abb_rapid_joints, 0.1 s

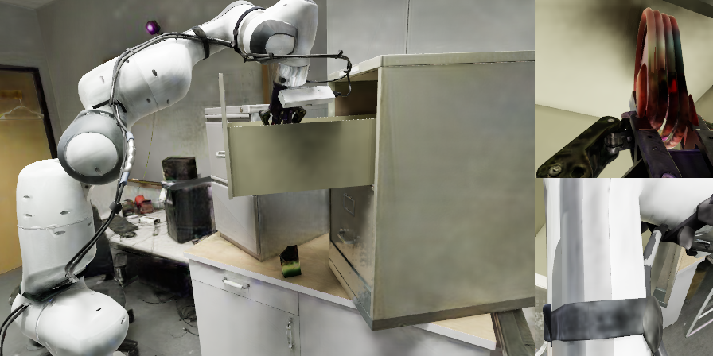R joints 8 5 -43 -66 33 74 -82, 531 -159 579, 28 38 -88, -85 53 -4, 25. Camera -170 -598 659, 80 55 -23, 56 -83 -5
MoveAbsJ [8.1,5.2,-42.5,-66.2,32.5,74.3,-82.3], vmax, fine, tool0;
g_MoveTo 25.5;

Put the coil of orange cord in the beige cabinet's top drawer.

MoveAbsJ [9.9,1.9,-41.7,-71.4,29.8,74.7,-81.3], vmax, fine, tool0;
g_MoveTo 0.3;
